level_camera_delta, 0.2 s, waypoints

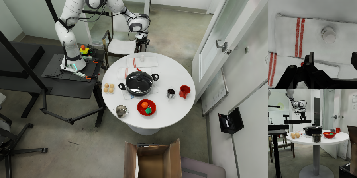R 91 997 1196, -1 100 1, 98 1 21, 65. Camera 1171, 1 82 57, 100 -1 0

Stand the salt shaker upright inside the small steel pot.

R506505502498500499499
